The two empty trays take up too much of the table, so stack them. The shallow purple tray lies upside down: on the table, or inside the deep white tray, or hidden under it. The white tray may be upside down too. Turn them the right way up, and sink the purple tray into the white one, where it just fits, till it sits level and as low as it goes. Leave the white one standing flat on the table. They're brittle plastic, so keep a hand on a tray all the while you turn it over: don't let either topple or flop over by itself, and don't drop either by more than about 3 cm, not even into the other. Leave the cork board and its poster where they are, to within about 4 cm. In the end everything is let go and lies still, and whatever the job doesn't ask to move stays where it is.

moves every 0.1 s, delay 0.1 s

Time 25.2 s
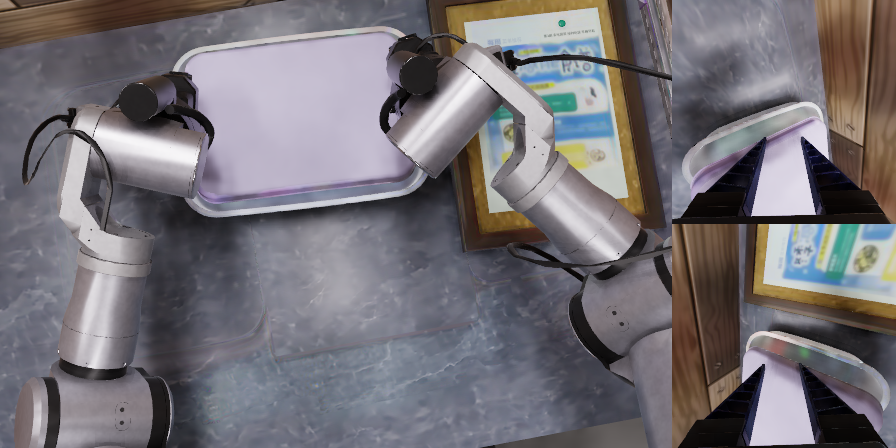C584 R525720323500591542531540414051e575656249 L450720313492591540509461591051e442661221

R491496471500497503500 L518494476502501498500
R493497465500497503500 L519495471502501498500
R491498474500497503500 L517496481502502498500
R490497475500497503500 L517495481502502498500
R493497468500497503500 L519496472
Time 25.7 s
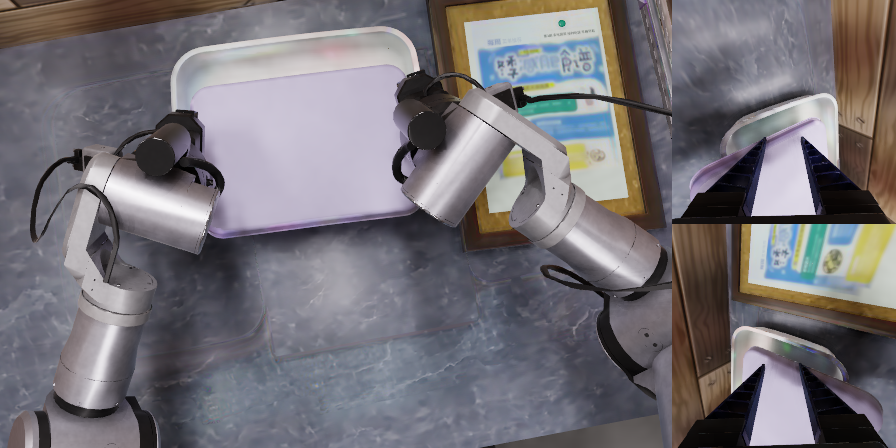C584 R527719311500591542531540414051e584661245 L453719300491591541508460591051e437668211

R493498467500496503500 L519497472501502498500
R493498467500497503500 L519496472501502498500
R494498464500497503500 L519496469501502498500
R494498467500497503500 L518497472501502498500
R494498467500497503500 L518497472502502498500
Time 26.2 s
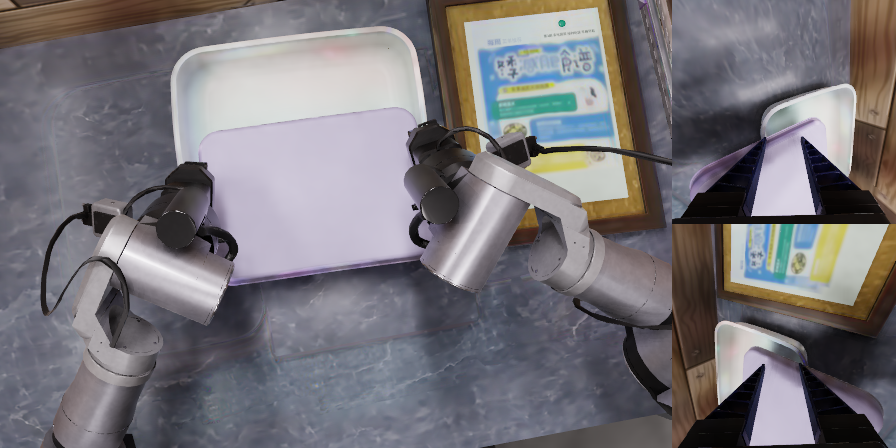C584 R530719295500591542532540414051e592665239 L456719284490591540507461592051e433674201

R495498465500497503500e516500494 L519497469502502498500
R495498467499497503500e515497497 L519497471501502498500e488500483
R495498467499496503500 L518497471501502497500e486498484
R495498464500497503500 L518497468501502498500
R495498467500497503500 L518498470
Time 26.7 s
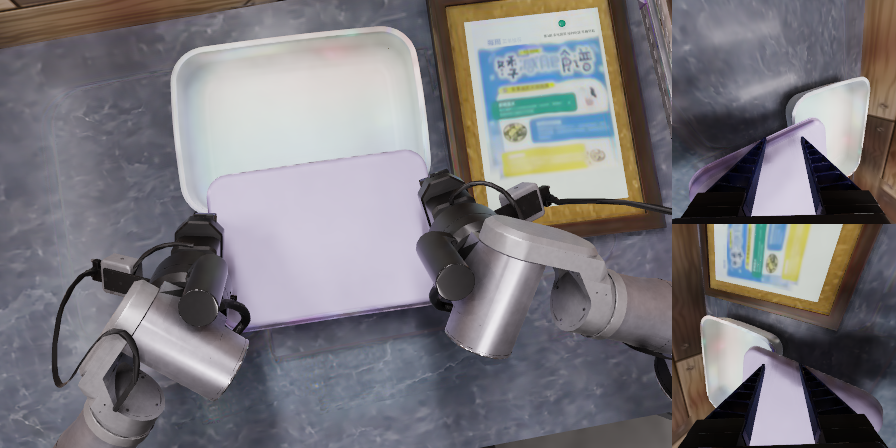C584 R534719278499591542533540415051e600666235 L460719266490591540505460592051e428676189

R495498467499497503500e512496498 L518497471501502498500
R497498464499497503500e512493499 L518497468501502497500e489497482
R496498467500496503500 L518497470501502497500e486493485
R496504468500497503500 L517504472501503498500
R496510465499498503500 L516510470501503498500
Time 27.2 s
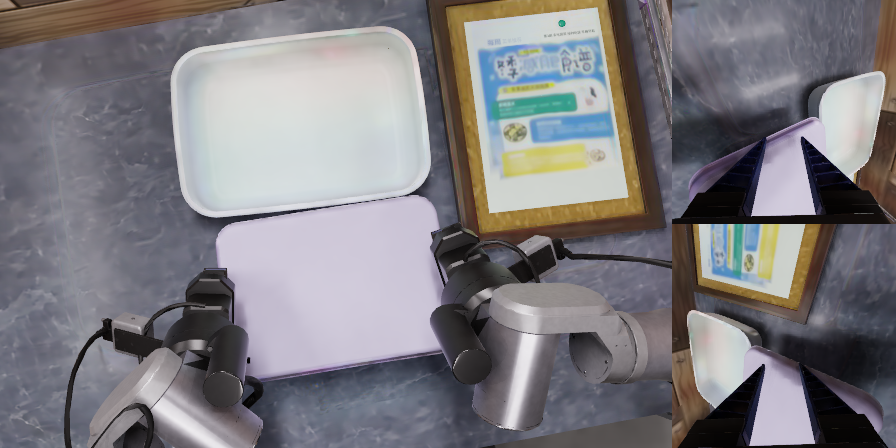C584 R537720263498590543534541415051e606666232 L463720251489591540505460591051e424675179

R495510470499498502500e505499498 L516509475501503497500
R495515474e505498499 L515513479501502497500
R494519476500498503500 L515520479501502497500e495497478
R494516478498498503500 L514516482500502497500e495496486
R493515484499498503500 L513514488500502497500
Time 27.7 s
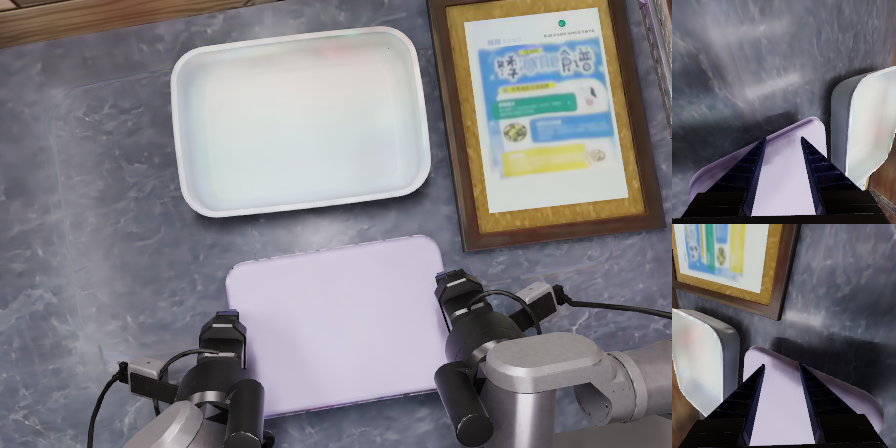C584 R539728252498591542535540415051e609668228 L465728240489591540505460591051e423675168

R493517487500499503500 L512516491501502497500
R493517485498499503500e501503496 L512517491500502497500
R491513490499498503500e499501499 L511513494
R491511494500498503500 L511510496501501497500
R491509494 L511509497501501497500
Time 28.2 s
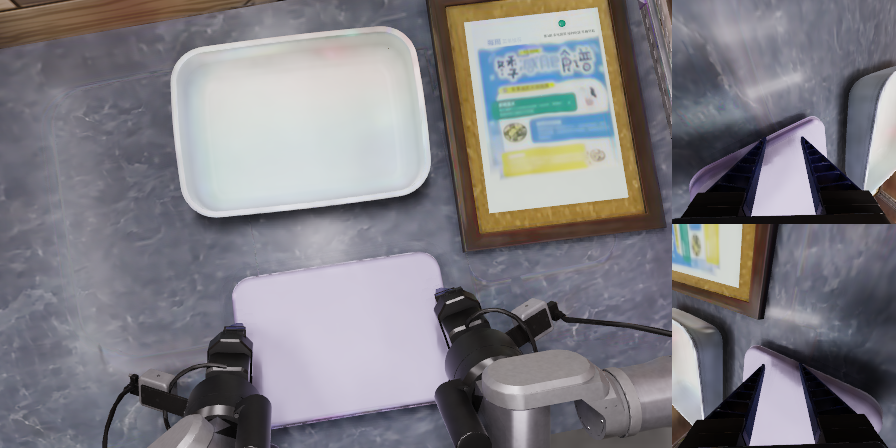C584 R540737248497590543535541416051e610669224 L466737235489591541506460591051e423675163

R491507494 L511507498501501497500
R490505496 L510505499
R490504496 L510504500
R490504496 L510504501
R490503496 L511503502
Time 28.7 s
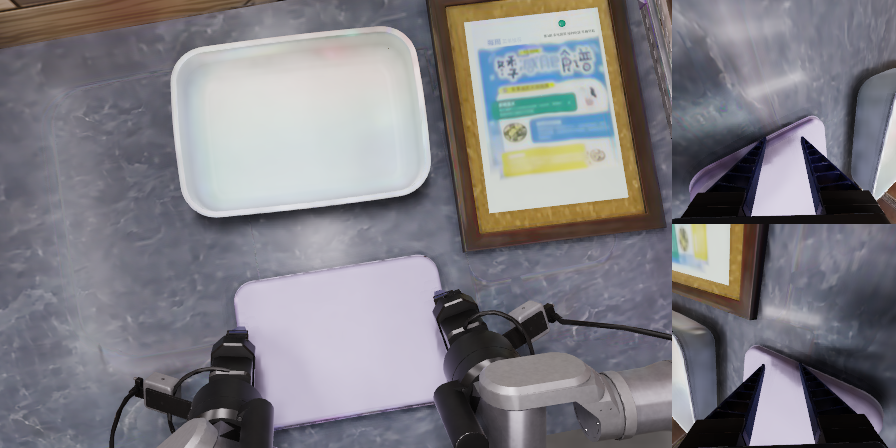C584 R540740247497590543535541416051e610670223 L466740234490591541506459591051e423675161

R489503496 L511503501
R488503497 L511502502501501497500
R489501496499499503500 L511501501500501497500
R489499496499499503500 L511499501501501497500
R489498496499499503500 L511498502501501497500
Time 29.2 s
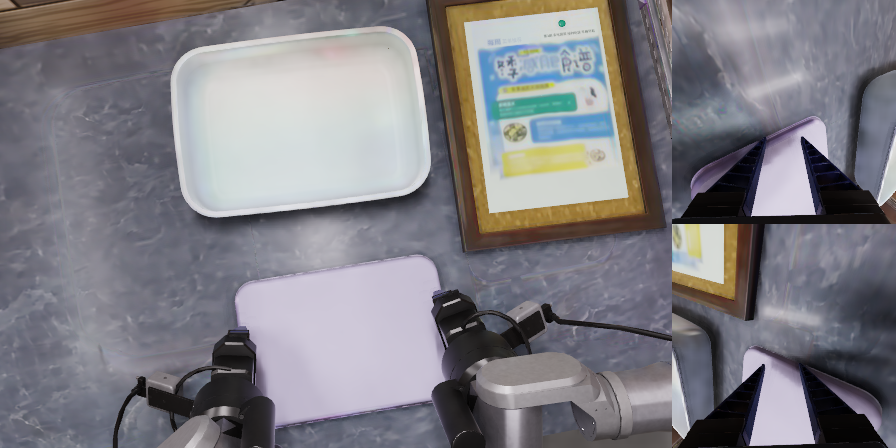C584 R540742247498591542535540415051e610671223 L466742234489591541506460591051e424675161

R489498496499499503500 L512497502501501497500
R489498496499499503500 L512497502501501497500
R488498496499499503500 L511497501501501497500
R488498496500499503500 L511497501501501497500
R488497497500499503500 L511497501501501497500
R489498496499499503500 L512498501500501497500
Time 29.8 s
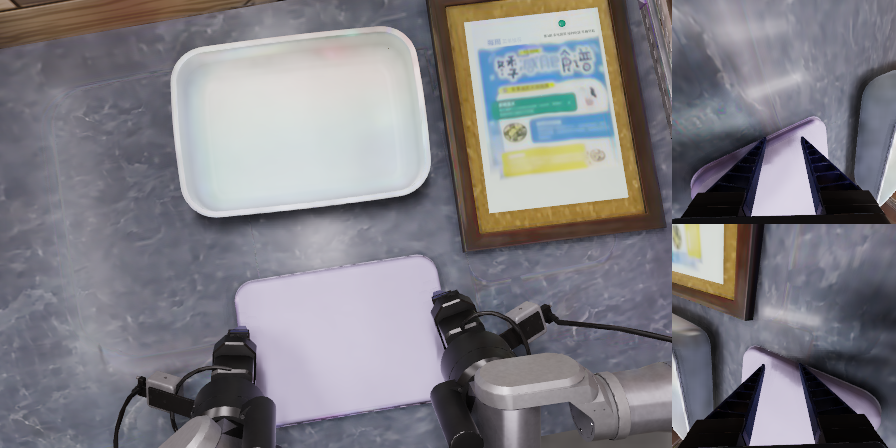C584 R540742247498590543535541416051e610671223 L466742235489591541506460591051e424675161

R489498496499499503500 L512498501500501497500
R489497497499499504500 L512497502501502496500
R488497497499499504500 L511497501501502496500
R488497497499498504500 L511497502501501497500
R488497497500498503500 L511496502501501497500
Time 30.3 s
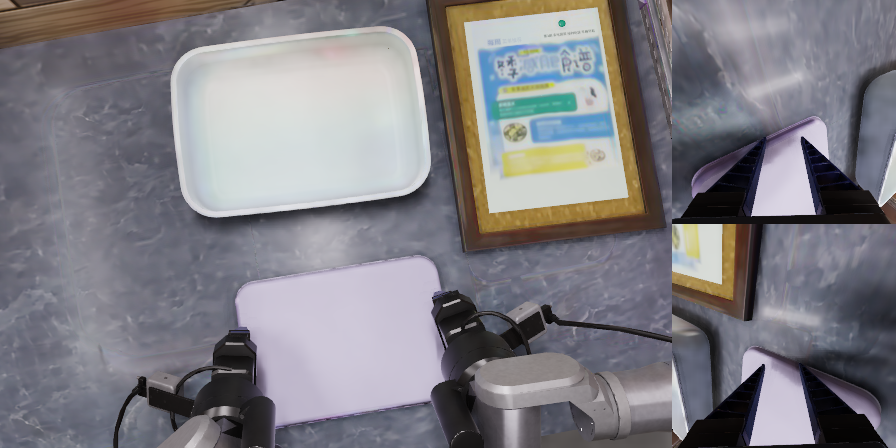C584 R540743247498591542535540415051e610671223 L466743234489591540506460591051e424675161

R488497497500499503500 L511496502501501497500
R488497497499499503500 L511497502501501497500
R488497497499499504500 L511497502501501497500
R488497498500499504500 L511496502501501497500
R489497498500499503500 L511496502501501497500
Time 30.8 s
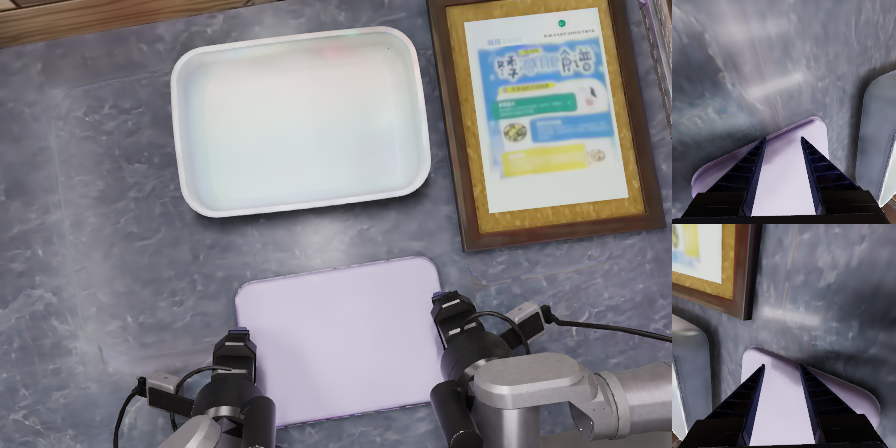C584 R540743247498591542535540415051e610671223 L466743234489591540506460592051e424675161

R489497496499499503500 L512497503501501497500
R489497496499499503500 L512496503501501497500
R488497497499498504500 L511497502501501497500
R488497497500498504500 L511497502501501497500
R488497498500499503500 L511497501501501497500
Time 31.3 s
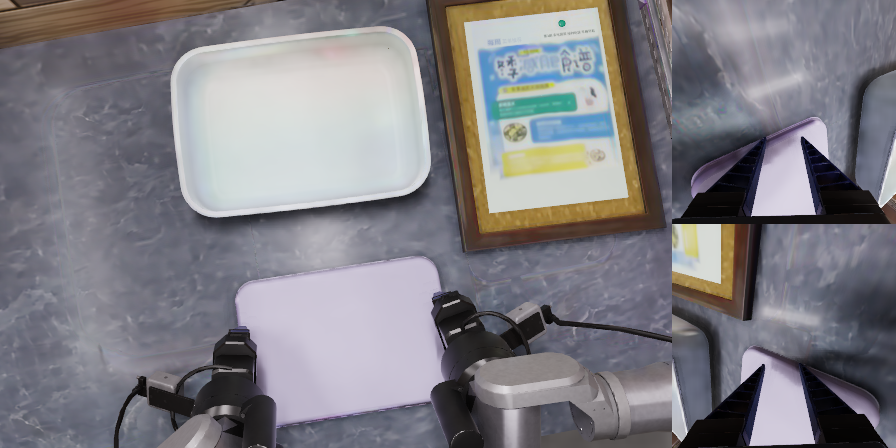C584 R540743247498590543535540416051e610671223 L466742234489591540506460592051e424676161

R489497496499499503500 L511497501501501497500
R489497496499499503500 L511497501501502497500
R489497498500499504500 L512497501501502496500
R489497498500499504500 L512497501501501496500
R489497497499499503500 L511497502501501497500
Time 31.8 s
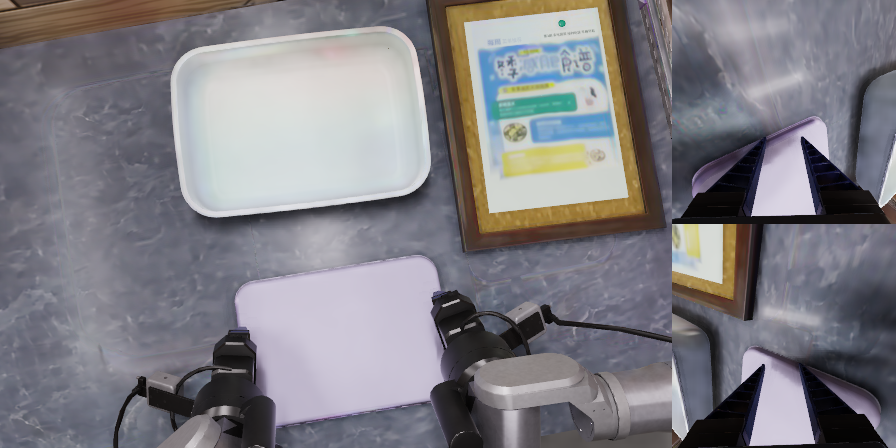C584 R540743247498590543535541415051e610671223 L466743234489591540506460592051e424675161

R489497496499499503500 L511496503501501497500
R488497497500499503500 L511496503501501497500
R488497497500498503500 L511496502501501497500
R488497496499498504500 L511496502501501497500
R489497497499499504500 L511496502502501497500
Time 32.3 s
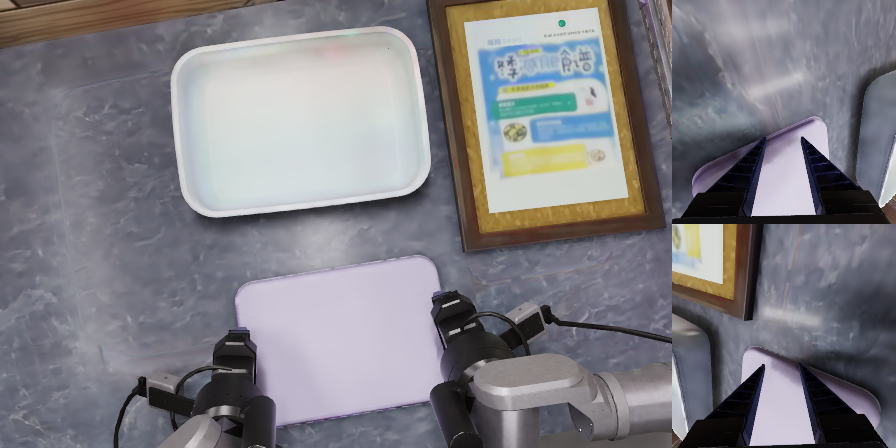C584 R540743247498591542535540415051e610671223 L466743234489591540506461592051e424675161

R489497497499499503500 L511496503502501497500
R489497497499499503500 L512497502501501496500
R489497498500499503500 L512497502501501496500
R489497498500499503500 L512497502501501497500
R489497497499499503500 L511497502501501497500
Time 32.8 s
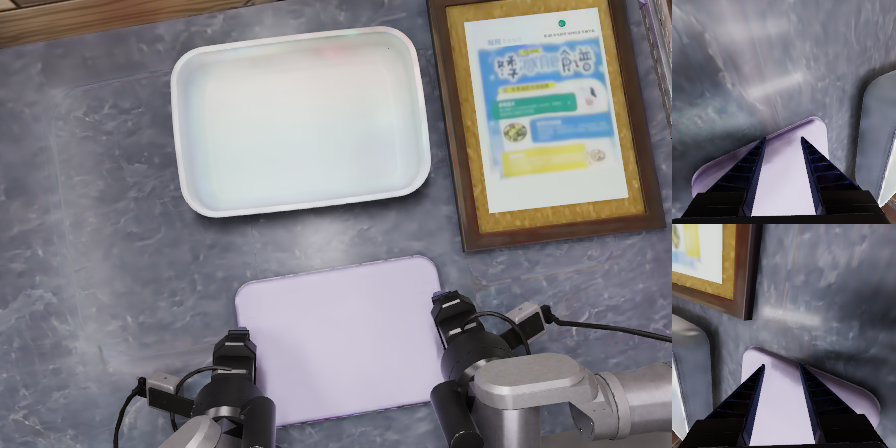C584 R540742247498591542535540415051e610671223 L466742234489591540506460591051e424675161

R489497497499499503500 L511497502501501497500
R488497498500499504500 L511497502501502497500
R488497498500499504500 L511497502501502497500
R488497497499498503500 L511497502501501497500
R489497497499498503500 L512497502501501497500
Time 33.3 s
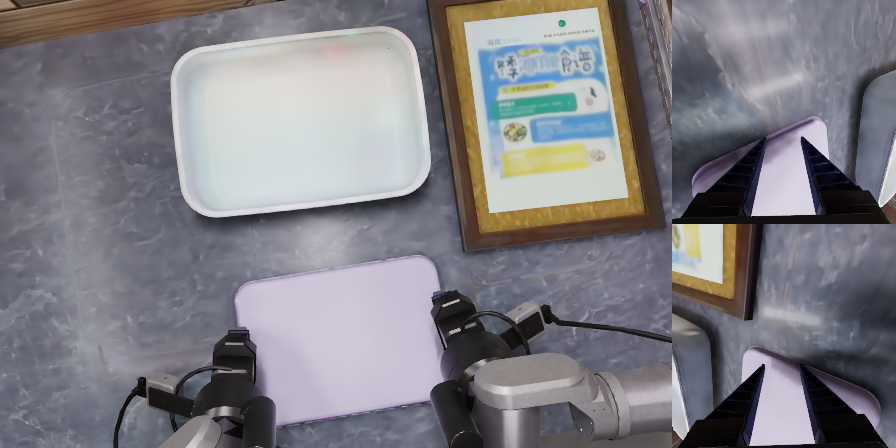C584 R540743247498591542535540415051e610671223 L466742234489591540506460591051e424675161

R489497498500499503500 L512497502501501497500
R489497498500499504500 L512497502501501496500
R489498497499499504500 L511497502501501496500
R489497496499499503500 L511497502501501497500
R488497497500499503500 L511497502501501497500
